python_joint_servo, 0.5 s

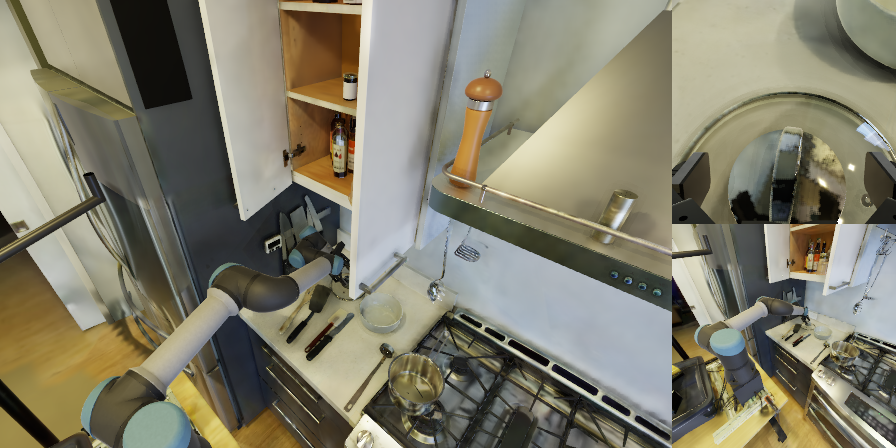R joints -163 -4 26 -118 -134 82, 873 229 60, 27 -64 -72, -92 -39 1, 85. Camera 26 -485 1154, 59 56 -58, 68 -73 0
arm.servo_j([-2.844, -0.066, 0.459, -2.058, -2.334, 1.429])
arm.gripper.move(0.085)

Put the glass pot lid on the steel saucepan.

arm.gripper.move(0.040)
